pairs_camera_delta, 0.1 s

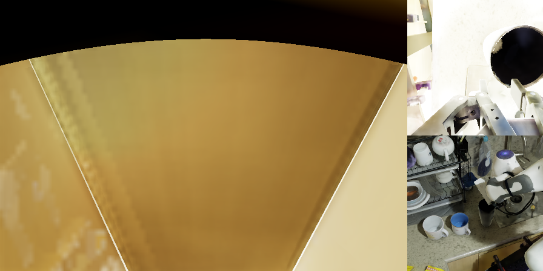R 21 342 1405, -6 77 63, -100 -4 -4, 35. Camera 1510, 0 -77 -64

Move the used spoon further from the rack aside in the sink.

position x=-8 y=-26 z=+45 rotation rx=+1.0 ry=-1.7 rz=-6.4
